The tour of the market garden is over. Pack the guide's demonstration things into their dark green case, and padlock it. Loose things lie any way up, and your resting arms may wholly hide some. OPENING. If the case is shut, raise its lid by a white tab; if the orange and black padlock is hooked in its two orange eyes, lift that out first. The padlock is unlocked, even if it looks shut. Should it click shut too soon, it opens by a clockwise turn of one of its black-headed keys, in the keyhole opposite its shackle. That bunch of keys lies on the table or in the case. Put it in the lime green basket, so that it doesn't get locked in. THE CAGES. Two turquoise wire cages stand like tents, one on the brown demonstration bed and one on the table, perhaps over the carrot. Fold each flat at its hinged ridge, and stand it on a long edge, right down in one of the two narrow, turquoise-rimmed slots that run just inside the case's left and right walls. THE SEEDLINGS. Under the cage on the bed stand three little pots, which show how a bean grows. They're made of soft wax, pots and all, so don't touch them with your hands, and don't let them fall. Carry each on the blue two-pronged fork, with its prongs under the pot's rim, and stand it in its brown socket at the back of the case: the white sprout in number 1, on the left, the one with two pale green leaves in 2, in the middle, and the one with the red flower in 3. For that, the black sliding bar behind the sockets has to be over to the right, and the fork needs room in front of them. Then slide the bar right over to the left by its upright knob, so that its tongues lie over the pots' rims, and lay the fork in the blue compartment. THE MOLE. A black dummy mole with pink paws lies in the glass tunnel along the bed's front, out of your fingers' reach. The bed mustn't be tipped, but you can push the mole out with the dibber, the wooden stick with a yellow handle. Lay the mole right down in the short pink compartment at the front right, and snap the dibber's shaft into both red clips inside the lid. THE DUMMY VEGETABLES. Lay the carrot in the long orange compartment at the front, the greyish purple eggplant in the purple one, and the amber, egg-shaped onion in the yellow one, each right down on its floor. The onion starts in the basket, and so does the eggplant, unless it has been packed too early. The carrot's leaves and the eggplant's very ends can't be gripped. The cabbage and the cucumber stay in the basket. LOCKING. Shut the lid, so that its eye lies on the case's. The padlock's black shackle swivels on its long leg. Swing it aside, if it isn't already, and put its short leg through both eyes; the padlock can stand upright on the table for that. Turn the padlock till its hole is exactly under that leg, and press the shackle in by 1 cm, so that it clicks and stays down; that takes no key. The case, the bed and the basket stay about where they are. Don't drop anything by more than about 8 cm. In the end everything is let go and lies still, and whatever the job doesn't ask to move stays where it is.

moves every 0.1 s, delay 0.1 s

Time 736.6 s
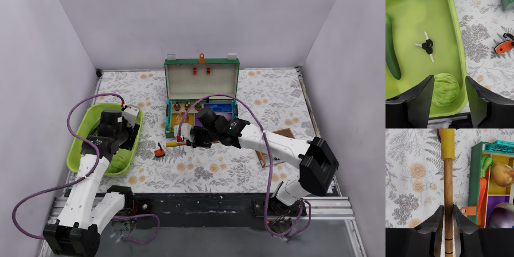C559 R495705354432571518496471596011 L431699357503573568592524470045

R532476507507487497490 L513497486506511508500
R531478508506488497490 L516498486506512508500
R525482504504491498490 L518494484508513509500
R515489495501492499490 L518491484510513510500
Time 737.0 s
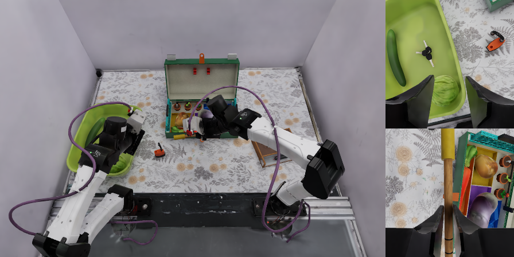C559 R503699360433572519488464593011 L436694353509567574587532461045

R508494489499493500490 L521488482512515512500
R506496490498495500490 L521487482513515512500
R506495492498497501490 L517485483514513511500
R506494493499497501490 L515483484515510510500
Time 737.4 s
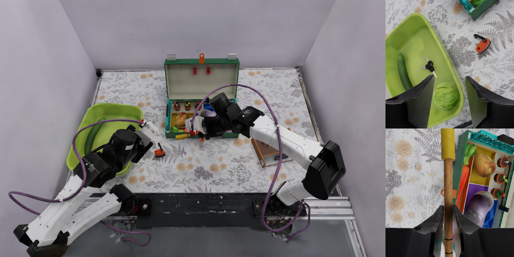C559 R504698359433572517484464592011 L446689346522558579572545447045

R505494494 L514479486516509509500
R504494496 L515476487517509508500
R502497498 L515478492519508507500
R501501499 L516484497519508508500
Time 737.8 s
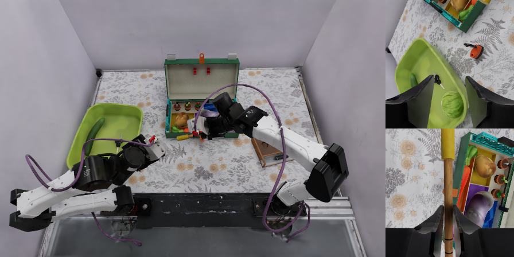C559 R505696357432571515482464591011 L454684339535549580554559440045

R500503501 L519496505520508508500
R499502501 L524507511520510508500
R499502501 L531518517520513509500
R499502501 L536518519520516507500
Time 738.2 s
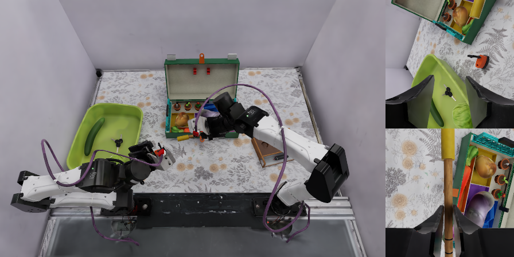C559 R506696357431571514482464591011 L460685339541539582541572444045

R499502501 L532509516516514503500
R499502501 L535506512514516502500
R499502501 L535504510513517500500
R499502501 L533508509512516501500
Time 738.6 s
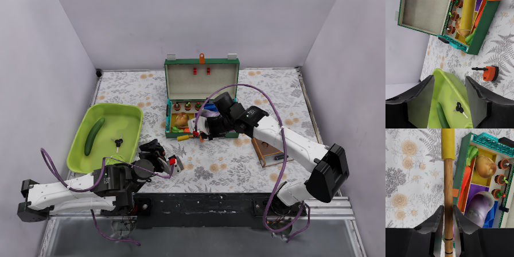C559 R506696357431571514482464591011 L467691344548532582529582451045

R499502501 L527508508510513501500
R499502501 L526504505509512500500
R499502501 L523503504508511499500
R500502501 L520506504507509499500
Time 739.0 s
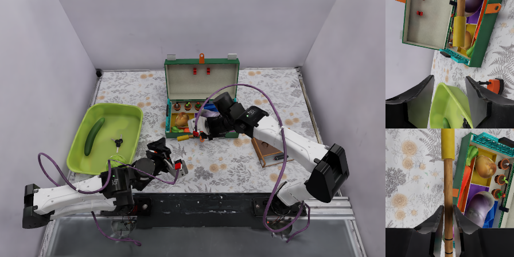C559 R506696357432571514482464591011 L473694347555527579521587455045

R500502501 L517506503506508500500
L515505503505507499500
L514505503505507499500
L513507503505507499500
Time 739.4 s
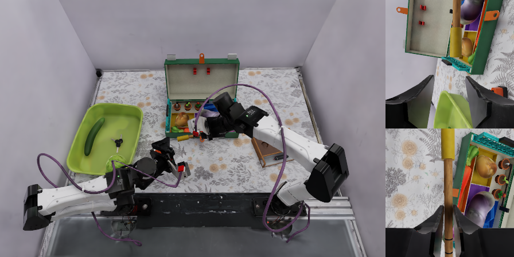C559 R505696357432572514482464592011 L476695348559524577518589458045

L512506501504506500500
L510504500503505499500
L508502499502504498500
L506502499502503498500
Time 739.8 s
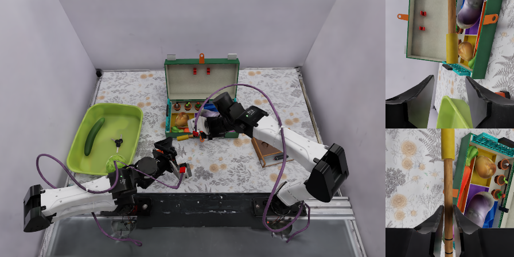C559 R505696357431571514482464591011 L478696349561523576515590460045

L504504499
L503505499
L503504499
L502501500
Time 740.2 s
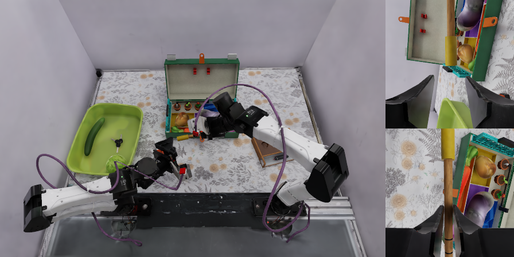C559 R505696358431571515482464591011 L478697349562522575515591461045

L502499500
hold
hold
hold
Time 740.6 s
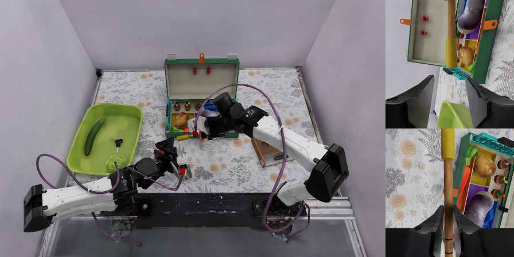C559 R505696358432571515482464591011 L479697348564520574516591461045

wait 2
L504503506
L508505511500499501500
L511505514
L511502510
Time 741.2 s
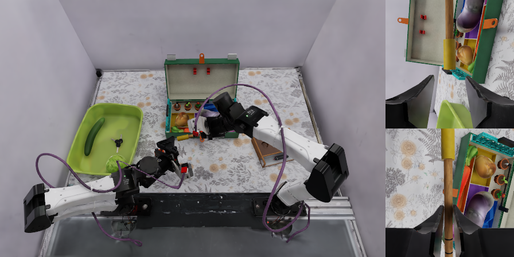C559 R505696358432571515482464591011 L480699350562523575514591461045

L510496508502500498500
L509492507503500497500
L508492508503500497500
L508493508502500497500
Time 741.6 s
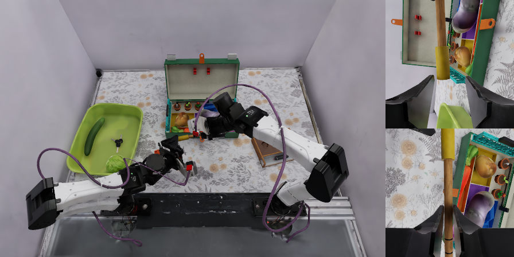C559 R505696358432572515482464591011 L483701353561525575512591460045

L508493508502500497500
L507491505502500497500
L506490504502500497500
L504489503502500497500
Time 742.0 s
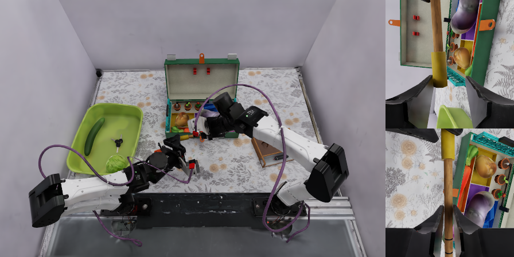C559 R505696358432572515482464591011 L484703355560526576511591460045

L504488503502500496500
L504489503502500497500
L504490503502500497500
L504490503
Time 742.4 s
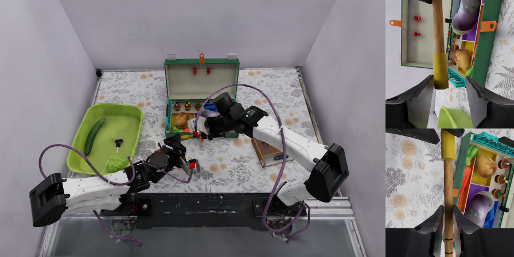C559 R505696358432572515482464591011 L485703355560525576512591461045

L503490502501500497460
L503490502501500497460
L503490501501500498467
R498496502 L502493500500500499483
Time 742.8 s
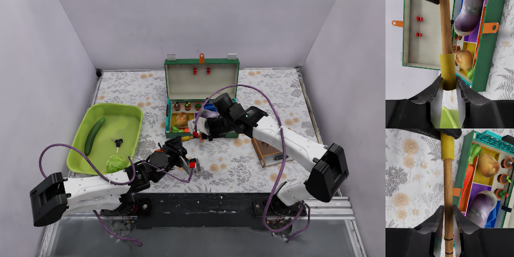C559 R506697357432572514481465592011 L485702356561523576513591462018

R498496502 L502493500500500499483
R498496502 L502493501500500499483
R498496502 L502494500
R498496502 L502494500
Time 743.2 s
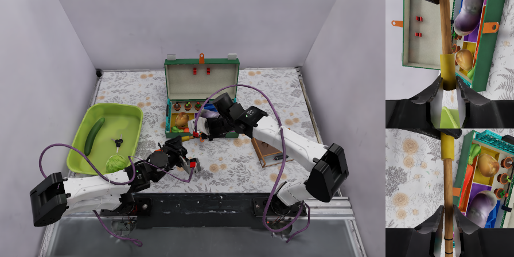C559 R506697357432572514481465592011 L485702356560524576512591461018

R498496501 L502495500
R498496501 L502495500
R498496501 L502495500
R498496501 L502495500
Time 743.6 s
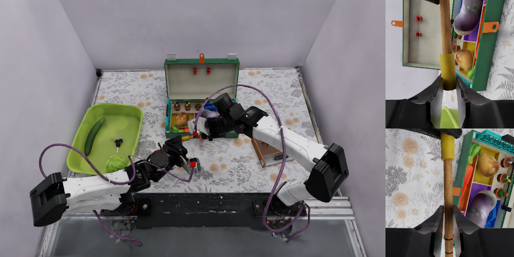C559 R506697357433572514482465592011 L485702356560525576512591461018

R498497501 L501495501
R498497501 L501496500
R498497501 L502496500
R498497501 L502496500
R498497501 L502497500
R499498500 L502497500
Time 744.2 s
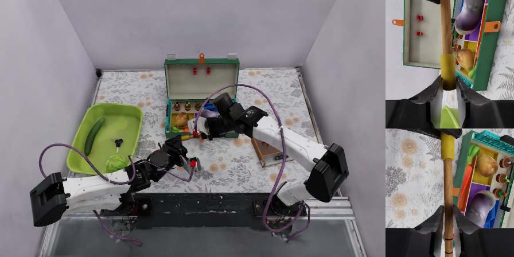C559 R506697357432572515482464592011 L485701356560524577512592462018

L502498499
L502499499
L502499499
L502499499
hold
hold
L502499499
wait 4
R499500500499500500528
R499500500499500500528
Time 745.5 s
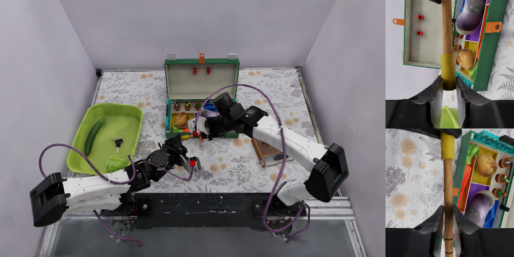C559 R506696358432572515482464592012 L485701357559523577514591462018

R499500500499500500525
R503505497 L495507501499498504490
R505509495497501497500 L492511502498497506490
R505509496497501497500 L491512502498497506490
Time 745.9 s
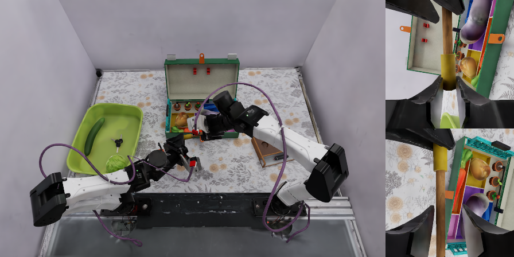C559 R504694359430569516483461591038 L487698356564518575517591463018

R505509496497501497500 L492512502498497506490
R506508497497501497500 L493510502499497505490
R505508496498500497500 L494507502499498504490
R504507497498500497500 L495505502500498503490
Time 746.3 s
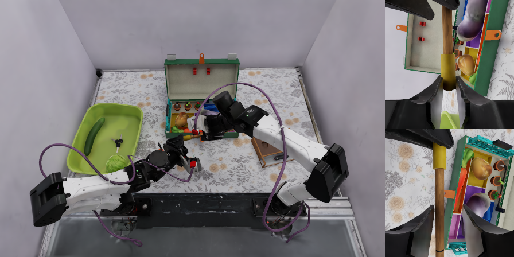C559 R505695358430570516483463591038 L487700356563521575515591462018

R503506498 L496503501
R502505499 L497501501
R501503500
hold
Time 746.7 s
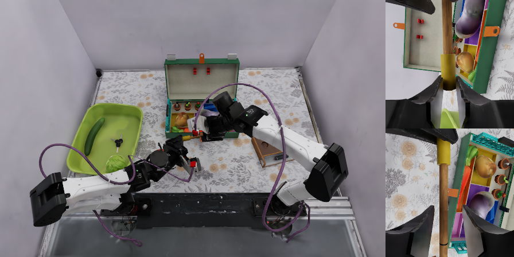C559 R505696358432572514482465592038 L486701356562523575513591461018

hold
hold
hold
hold
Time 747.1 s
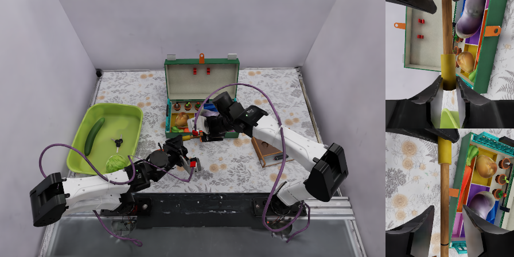C559 R505696357432572514482465592038 L486700356562523575513591462018

hold
hold
R511489498 L504506496495500499490
R521478496 L509512493489500498490
R523474495 L510513492487499498490
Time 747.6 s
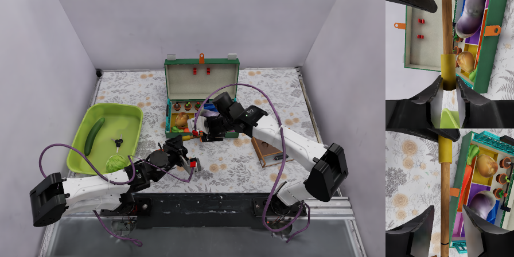C559 R506696357432572514482465592038 L486700356561523575513592462018

R519470496502499502500 L516519488481499498490
R509469496504498505500 L521518484477499496490
R516467497503499506500 L523518482475499495490
R526464500502502506500 L522520481475499495490
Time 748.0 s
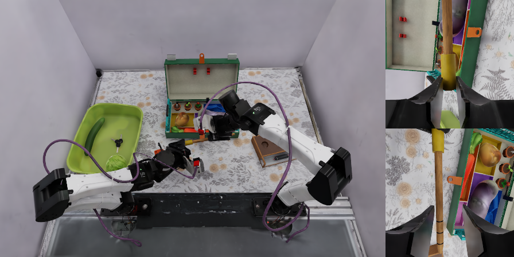C559 R512694357435575514483467593038 L489706353560535572513584448018

R531462501502503506500 L519520482477499496490
R535464502503504507500 L519520482478500496490
R537470501502504507500 L520518482478500496490
R541477502501505507500 L521516481478501496490
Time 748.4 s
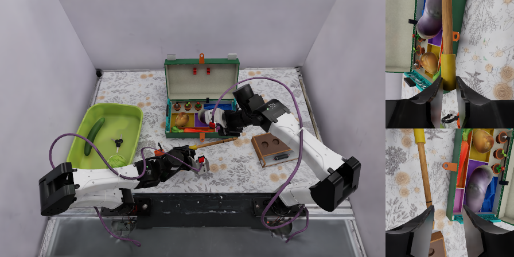C559 R523688359435573519490467594038 L492712350559547566516573434018

R542485502500505507500 L522516480477501496490
R540491501500505507500 L522516479477501496490
R540497499500504507500 L522517478477501496490
R525499495500501505500 L518512482482501496490
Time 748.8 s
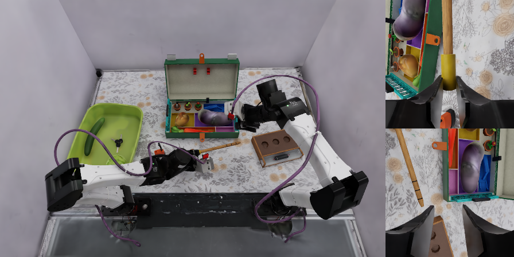C559 R538686363435571527503466594038 L496717347559556558519560422018

R524499496500500506500 L518512482482501496490
R525499498501501506500 L519511481482501496490
R534501500500503507500 L522513480480501496490
R526499499501502506500 L518509483483501497490
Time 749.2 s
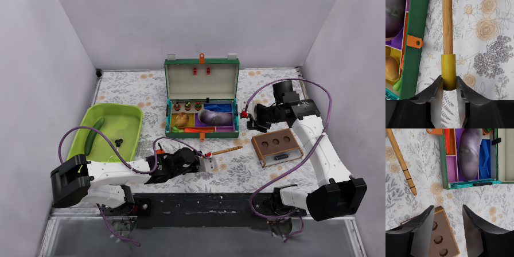C559 R549688365435570531511468594038 L499722343560563550520548415018

R522500497501501506500 L518510483483501497490
R522504498501500506500 L518510482482501497490
R529509500500503507500 L520513481479501496490
R523507500500502506500 L517510484483501497490
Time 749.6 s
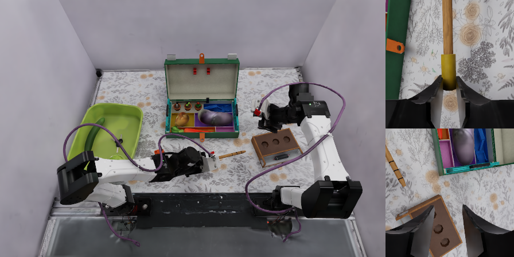C559 R560690366436568536518468593038 L503726340561568541521536409018

R518512500500501506500 L517510483482500497490
R517516501500500506500 L518510484481500497490
R521519502500502506500 L520511484479500496490
R516513503501501506500 L519512483479500497490
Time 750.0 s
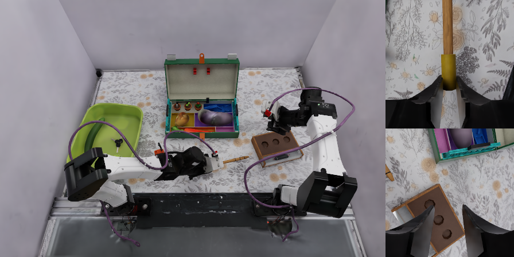C559 R569695367437567539525470592038 L506730336562572531521523405018

R505504502502498505500 L519511483479500496490
R497495502504497505500 L518505486484500496490
R495493502504497504500 L515500490488500496490
R496494501503498504500 L516498492491500496490
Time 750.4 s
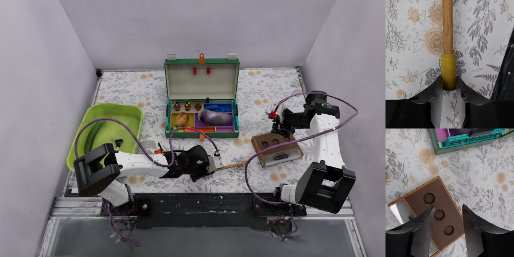C559 R573699367437567539526471592038 L508735333561577521522509403018

R496494501503499504500 L518498494491500496490
R497495501503499505500 L527504498492500496490
R497495501502499505500 L534508501494500497490
R497495515502499505500 L530505502495500496490
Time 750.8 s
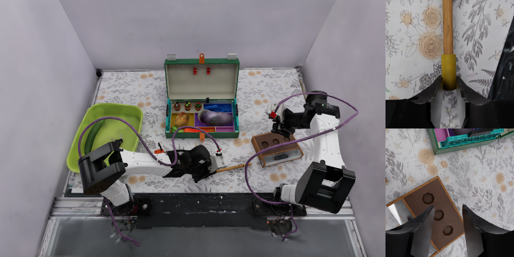C559 R573699368437567539526471592038 L510736332561577517522504403018

R495494530502499504500 L523499499496500496490
R495493529502499504500 L515493497497500495490
R496487538504499504500 L513492496497501496490
R495483542505499503500 L512492496497501496490
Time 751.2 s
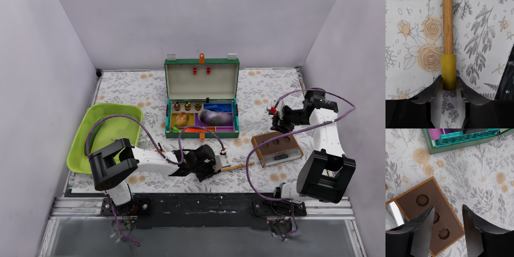C559 R574702373436567538527474593038 L515740333561577517524503403018

R495483545505499503500 L512493496497501497490
R494485547504499503500 L510494496497501497490
R494486543504500503500 L506497497
R495485540504500502500 L501502496
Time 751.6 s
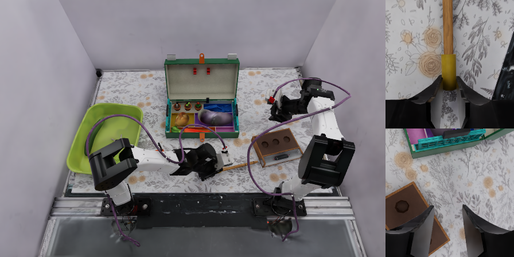C559 R574701385436566538527473592038 L518737333564575516524501403018

R495486533504500502500 L499504497
R495486527503500502500 L499503498
R496487523503500502500 L499502499
R496487520503500502500
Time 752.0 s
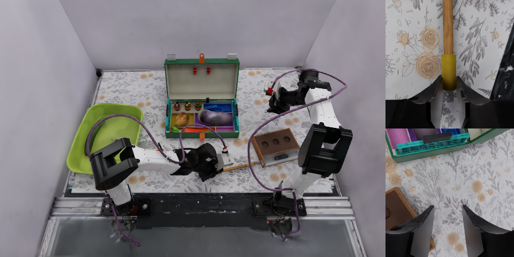C559 R574701394435565539527472592038 L518738333564576515524499403018

R496488518503500501500
R495488516
R495488515
R496488515
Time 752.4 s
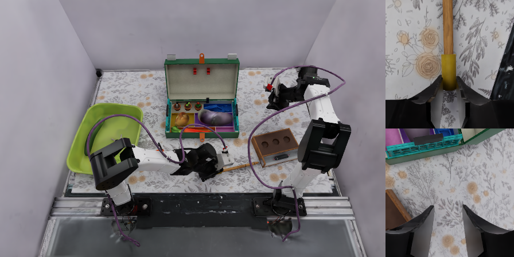C559 R574701398435565539527472592038 L518738333564576515524499403018

R496488515
R496488513
R496488509
R496489507
